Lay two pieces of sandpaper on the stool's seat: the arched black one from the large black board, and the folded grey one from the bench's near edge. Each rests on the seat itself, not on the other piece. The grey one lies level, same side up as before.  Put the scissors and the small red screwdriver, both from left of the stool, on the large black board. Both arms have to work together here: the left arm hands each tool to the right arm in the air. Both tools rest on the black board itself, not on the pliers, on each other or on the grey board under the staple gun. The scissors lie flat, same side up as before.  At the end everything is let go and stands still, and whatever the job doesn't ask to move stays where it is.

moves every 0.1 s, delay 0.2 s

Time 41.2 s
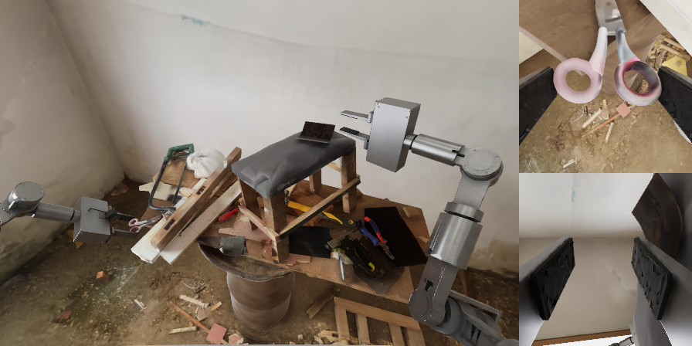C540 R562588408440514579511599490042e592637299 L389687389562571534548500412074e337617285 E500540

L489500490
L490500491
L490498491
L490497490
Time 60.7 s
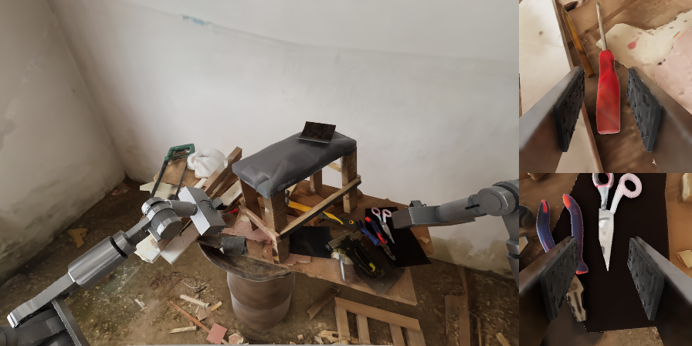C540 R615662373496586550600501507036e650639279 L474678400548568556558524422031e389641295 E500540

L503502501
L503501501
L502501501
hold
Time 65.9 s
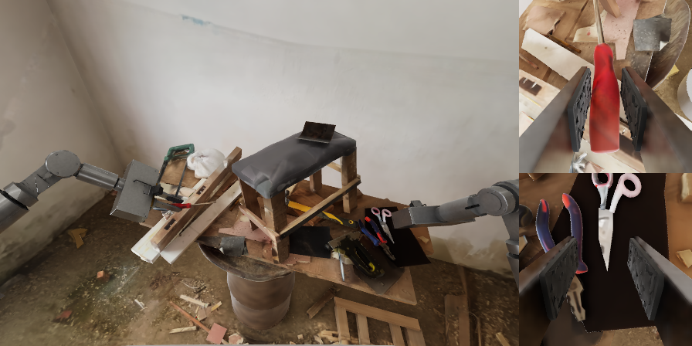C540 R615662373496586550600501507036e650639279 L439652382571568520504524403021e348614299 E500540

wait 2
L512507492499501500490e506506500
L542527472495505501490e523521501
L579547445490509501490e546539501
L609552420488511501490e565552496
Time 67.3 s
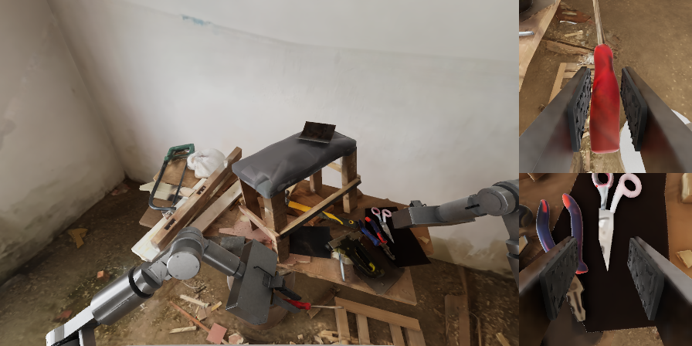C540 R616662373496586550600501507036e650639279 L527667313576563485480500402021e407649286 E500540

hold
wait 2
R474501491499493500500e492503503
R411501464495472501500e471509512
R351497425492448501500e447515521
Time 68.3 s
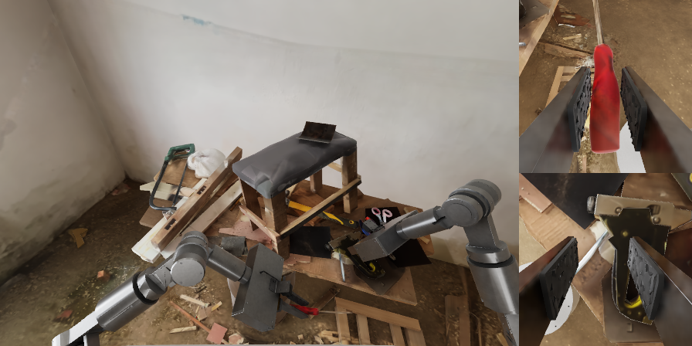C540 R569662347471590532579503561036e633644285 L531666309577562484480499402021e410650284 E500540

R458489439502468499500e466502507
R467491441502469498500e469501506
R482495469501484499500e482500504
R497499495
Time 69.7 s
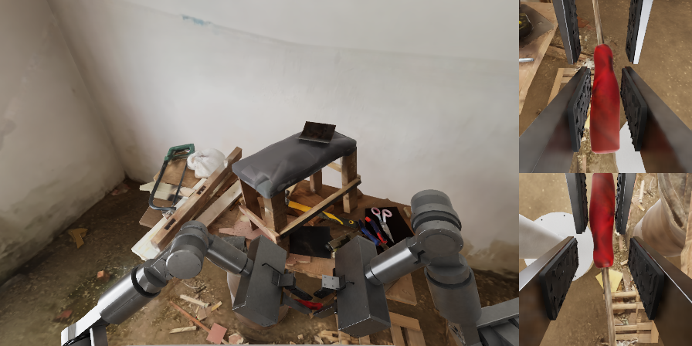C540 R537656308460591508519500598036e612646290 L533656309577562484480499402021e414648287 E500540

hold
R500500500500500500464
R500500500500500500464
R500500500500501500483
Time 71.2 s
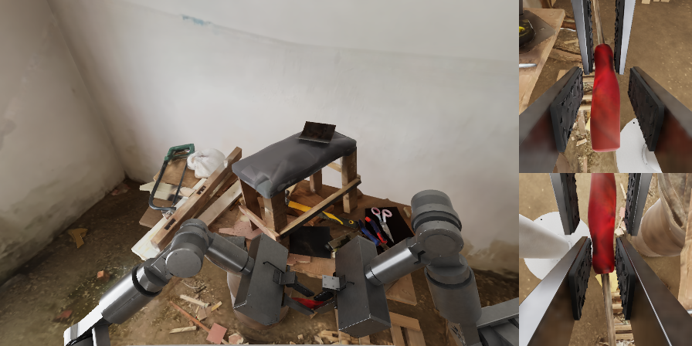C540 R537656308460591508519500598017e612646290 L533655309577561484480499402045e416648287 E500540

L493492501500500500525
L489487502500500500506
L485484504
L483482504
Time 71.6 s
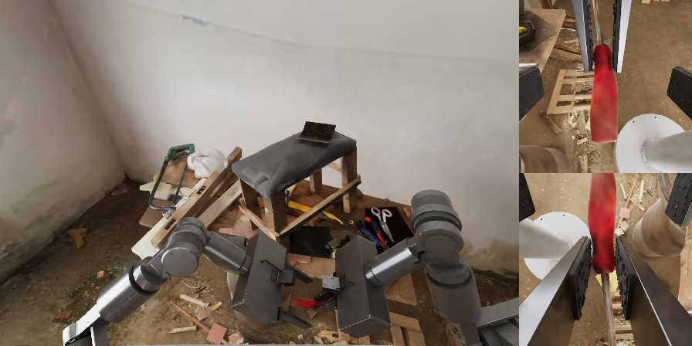C540 R537656308460591508519500598017e612646290 L531653309577561484481500402094e415648288 E500540

L489489502
L497497501
hold
hold
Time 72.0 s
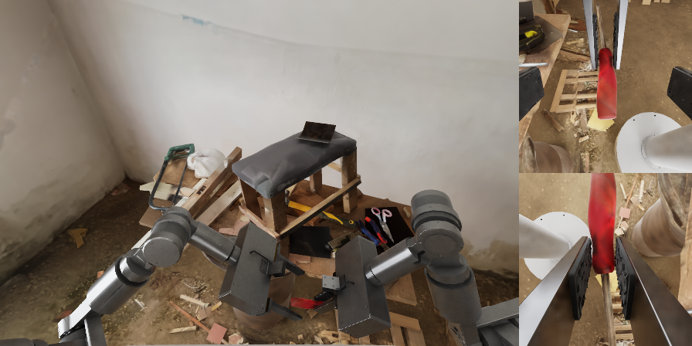C540 R537656308460591508519500598017e612646290 L526647310578561485481500402094e412646290 E500540

R503501512499506501490e504501497
R515504544498521505490e516504490
R540510583498538508490e531506481
R579520610498550508490e541506474
R623531617500557505490e547504469
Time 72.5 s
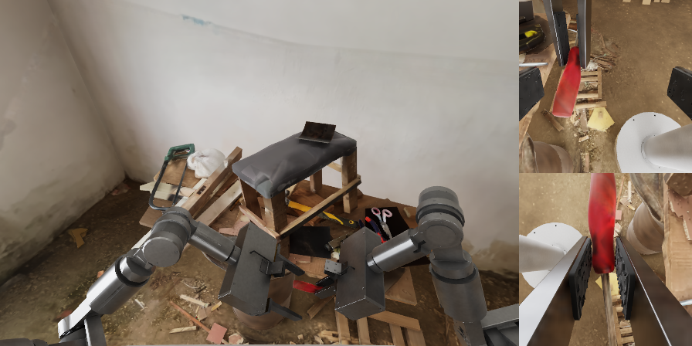C540 R542657322458589516539503592017e617646287 L526647310578561485481500402094e412646291 E500540

R584521565500534501490e528502481
R600523550501531498490e527500481
R646529558503541496490e536498474
R602520531501527496490e525498482
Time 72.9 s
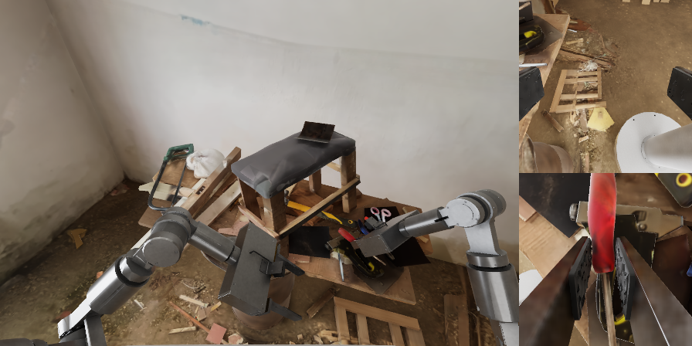C540 R576666357469587537584507554017e631648278 L526647310578561485481500402094e412646290 E500540

R578514514501519497490e518498486
R572512511502517497490e515498487
R541506503500509497490e509498493
R506501500
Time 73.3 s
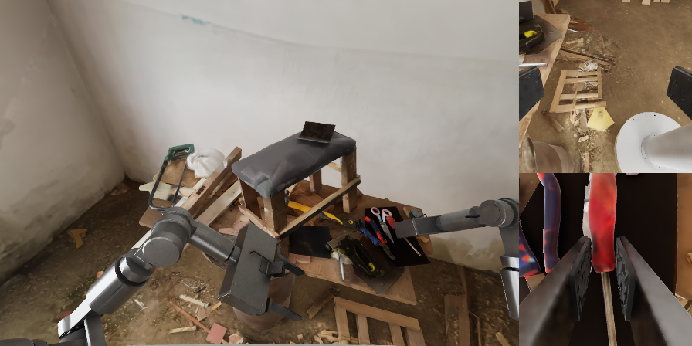C540 R624674375493586550599502511017e641647271 L526647310578561485481500402094e412646290 E500540

hold
hold
hold
hold
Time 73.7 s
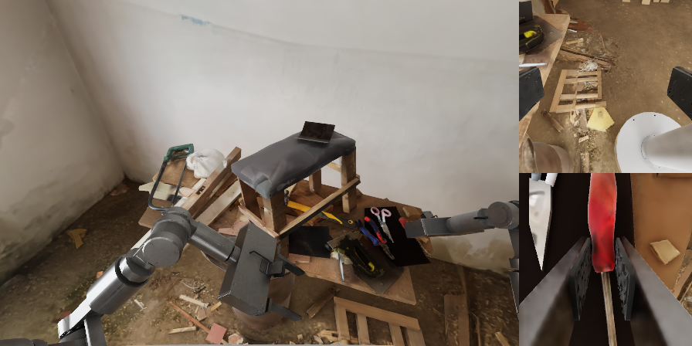C540 R631676375497587549600500506017e643647270 L526647310578561485481500402094e412646290 E500540

R500501500
R499503500
R499503500
R499503500
R499503500
R499503500
R499503500501500501490
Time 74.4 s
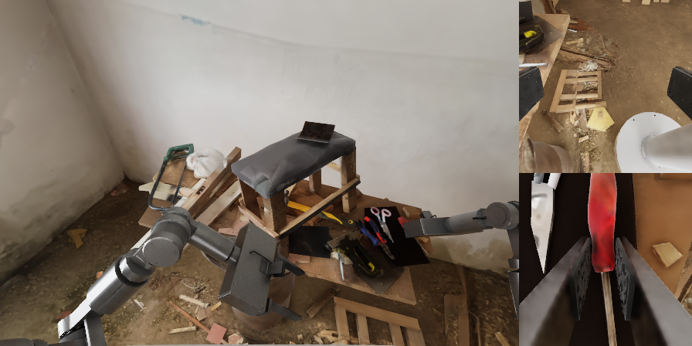C540 R630676375497587550600500507017e643647269 L526647310578561485481500402094e412646290 E500540

R499502500
R499503499
R499503500
R499503500
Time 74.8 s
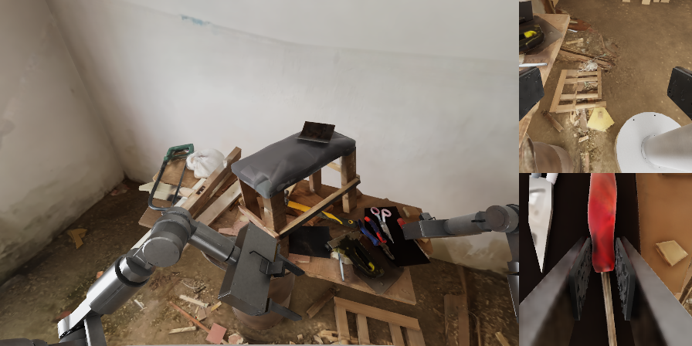C540 R630678375497586550600500506017e643648268 L526647310578561485481500402094e412646290 E500540

R500503500
R499504500
R499504500
R499503500
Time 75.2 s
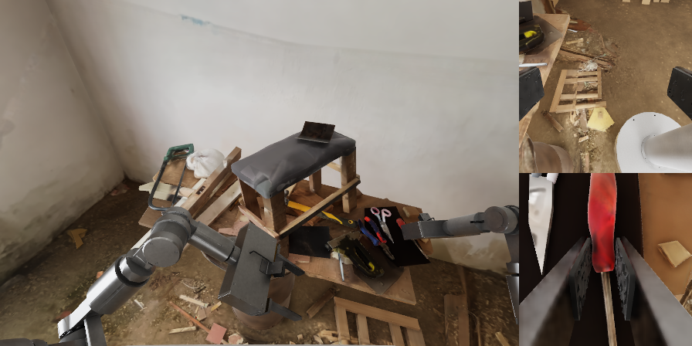C540 R629678375496586551600501506017e642648268 L526647310578561485481500402094e412646290 E500540

hold
R500502499
R500503500
R500504500
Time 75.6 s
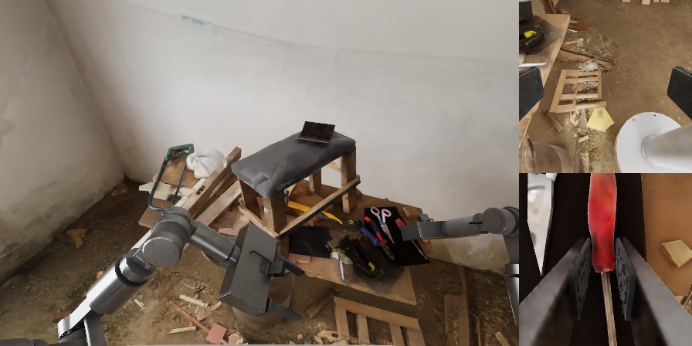C540 R629679375496586551600501506017e642648267 L526647310578561485481500402094e412646290 E500540

R500503500
R500503500
R500503500
R500504500
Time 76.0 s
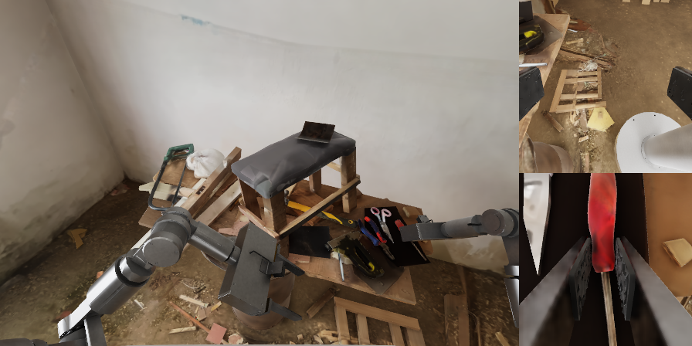C540 R629681375496586551600501506017e642649267 L526647310578561485481500402094e412646290 E500540

R500502500
R500500500
hold
hold
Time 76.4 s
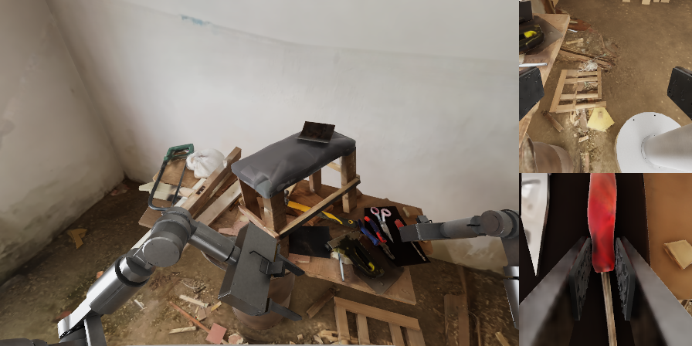C540 R629681376496586551600501506017e642649266 L526647310578561485481500402094e412646290 E500540

hold
R500500500500500500517
R500499500500500500517
R500498500500500500508
R500497500
R500489498
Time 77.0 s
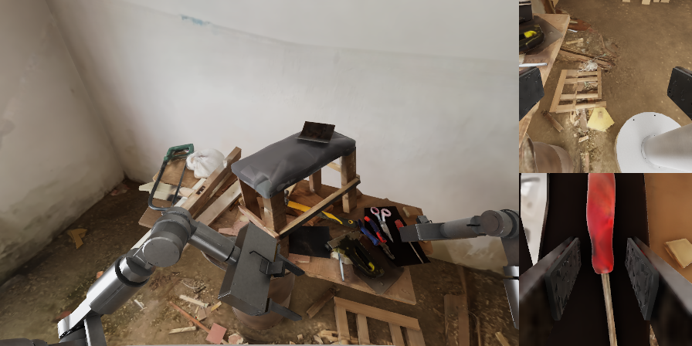C540 R629682376496586551600501506033e642649267 L526647310578561485481500402094e412646290 E500540

R500480496
R501472485
R502468474
R502481483
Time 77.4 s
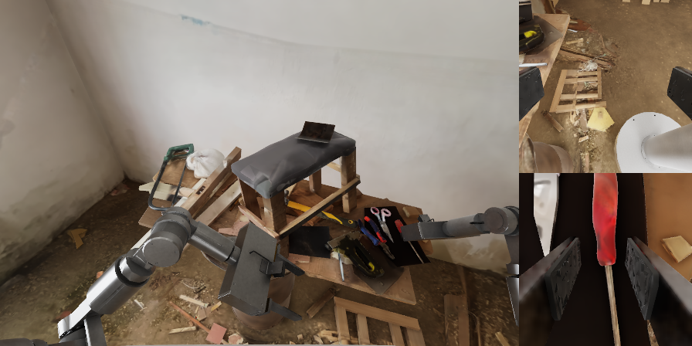C540 R629677373496586550600501507033e643648267 L526647310578561485481500402094e412646290 E500540

R502496496
hold
hold
hold
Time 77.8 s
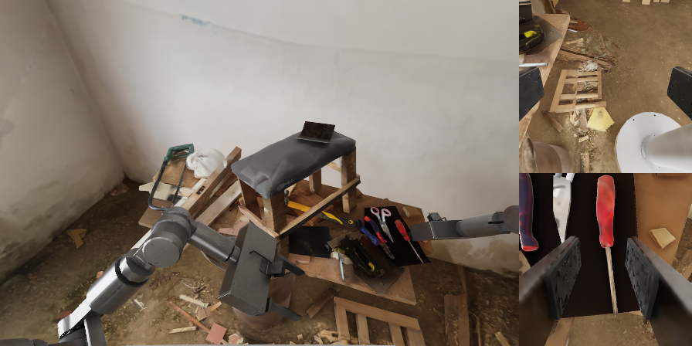C540 R629669368496586551600501507033e645647266 L526647310578561485481500402094e412646290 E500540

hold
L500501502e500499501
L499505507499496502500e500501499
L497510513498492503500e500503496
L495515519498488504500e499505493
L493520525497484505500e499506491
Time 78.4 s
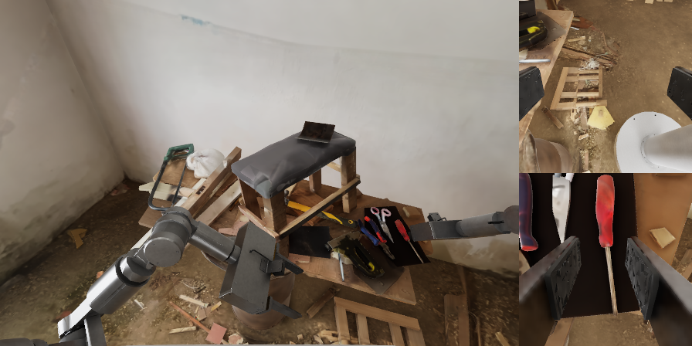C540 R629669368496586551600501507033e645647266 L526648313577562488485499401094e412646290 E500540

L490523529497482506500e499508489
L486526533497479506500e499509487
L483527535498476505500e498510484
L479526536498474505500e498510483
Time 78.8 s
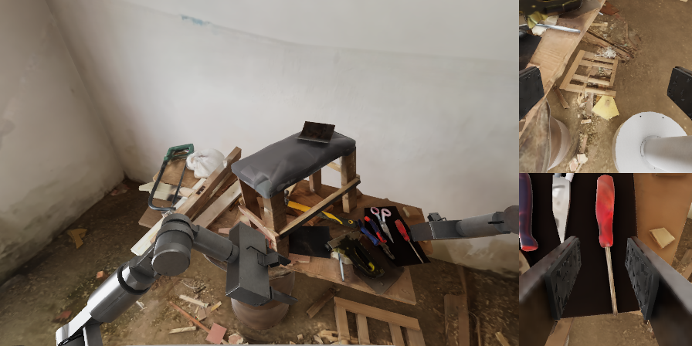C540 R629669368496586551600501507033e645647266 L522657324573568504510494401094e412649286 E500540

L475525537498473505500e499509483
L471523536499473504500e498510482
L468520534501472503500e497510481
L466517532502472501500e497510480
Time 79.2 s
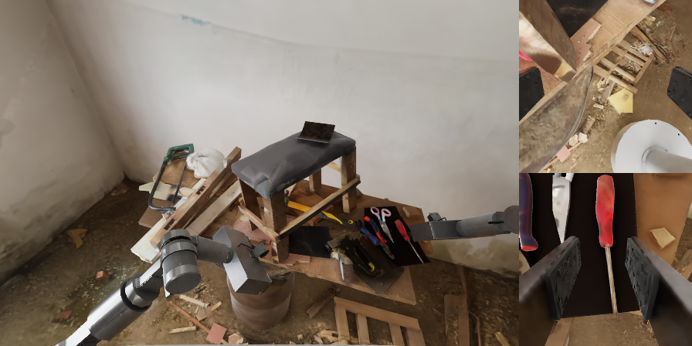C540 R629669368496586551600501507033e645647266 L512667340562573528548493413094e411653279 E500540

L464513529503473500500e498509480
L464509525503474500500e499508481
L465505522505476499500e499507482
L466501519506477498500e498507481
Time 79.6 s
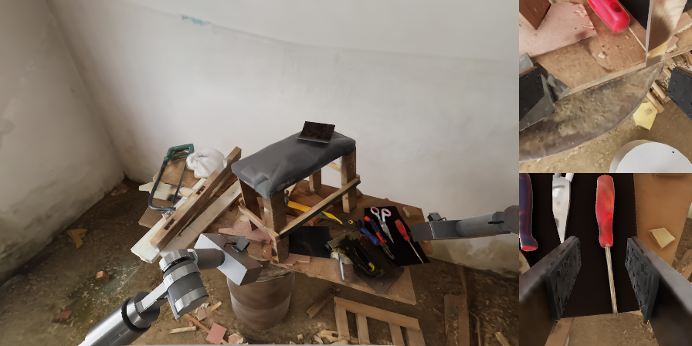C540 R629669368496586551600501507033e645647266 L497674354544573553580496440094e410657271 E500540

L468498515506479498500e499506483
L472496511506482497500e499505484
L475495508506485497500e498505485
L479495506506487498500e498504488
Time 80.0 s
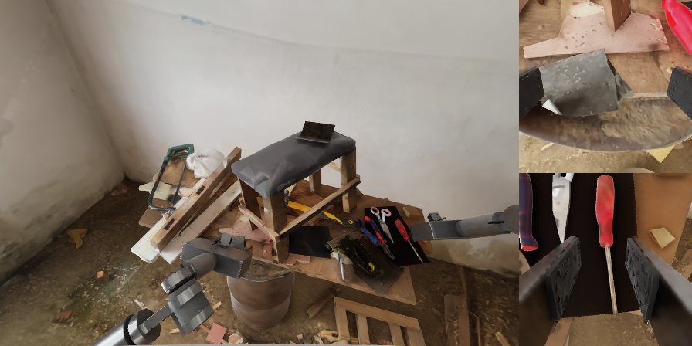C540 R629669368496586551600501507033e645647266 L483673361525566570595496469094e410660264 E500540

L484495504505490498500e499503490
L488496502504493498500e499502492
L493497501502496499500e499501495
L498499500e500500499
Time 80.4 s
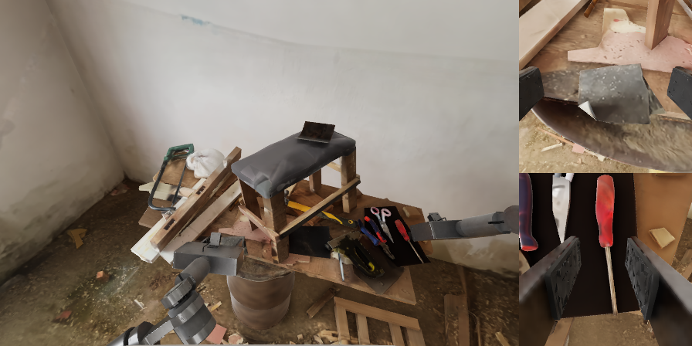C540 R629669368496586551600501507033e645647266 L475671364514560579599494486094e409661260 E500540

hold
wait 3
L506505508e506499501
L518516522e519497505
L522518524e522496505
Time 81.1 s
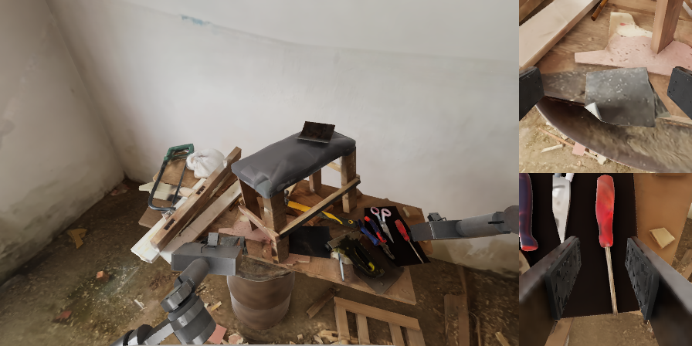C540 R629669368496586551600501507033e645647266 L474672364513559580599494488094e410661259 E500540

L512508512e512498503
L503500503
hold
hold
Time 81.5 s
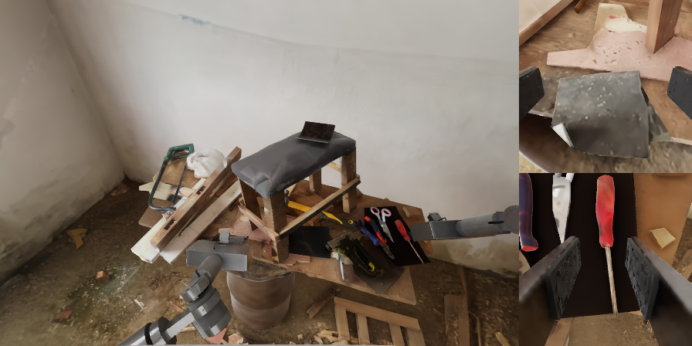C540 R629669368496586551600501507033e645647266 L480678370513559579599495488094e415660260 E500540

hold
L500501500
L500503500500499500500
L500503501
L500503501500498500500
L500503501
L501503501
